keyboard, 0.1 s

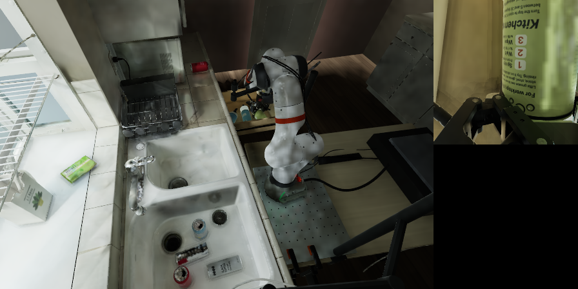R 286 1063 1098, -9 97 -21, -91 -17 -38, 61. Camera 900, 0 78 62, 100 0 0

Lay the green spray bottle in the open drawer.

> a1 x40
